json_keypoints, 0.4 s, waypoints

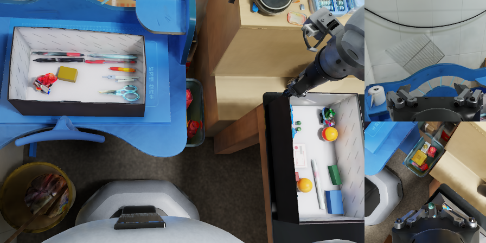R 365 -355 230, -1 2 -100, 63 -78 -2, 12. L 414 325 327, 93 -27 -26, -28 -96 0, 90. Camera 153 0 906, 21 -14 -97, -4 -99 13
{"right": {"points": [366.2, -356.9, 349.9, 355.0, -342.3, 230.2, 375.2, -367.4, 229.6]}, "left": {"points": [302.8, 356.7, 358.8, 398.9, 272.1, 326.9, 429.2, 377.6, 327.4]}}

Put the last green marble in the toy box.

{"right": {"points": [326.7, -400.7, 360.8, 321.4, -392.2, 240.8, 330.8, -409.9, 240.9]}}
